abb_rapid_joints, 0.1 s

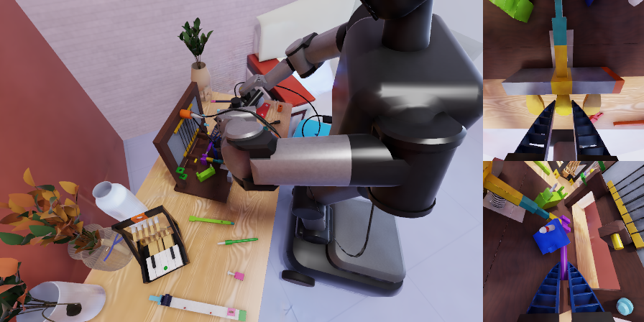R joints -44 -42 65 -52 12 -28 -84, 501 -110 55, 49 73 -48, 71 -1 71, 12. L joints -82 22 -92 -75 85 67 19, 320 -9 60, -8 0 -100, -3 -100 0, 28. Camera 220 458 796, 13 -55 -83, -97 -22 -1
T_ROB_R: MoveAbsJ [-43.6,-41.8,65.1,-52.4,11.7,-28.4,-83.7], vmax, fine, tool0;
T_ROB_R: g_MoveTo 11.5;
T_ROB_L: MoveAbsJ [-81.8,21.6,-91.8,-75.3,85.5,67.4,19.3], vmax, fine, tool0;
T_ROB_L: g_MoveTo 27.5;

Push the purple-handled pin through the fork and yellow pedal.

T_ROB_R: MoveAbsJ [-43.8,-41.6,65.3,-52.4,11.7,-28.2,-83.7], vmax, fine, tool0;
T_ROB_R: g_MoveTo 0.0;
T_ROB_L: g_MoveTo 0.0;
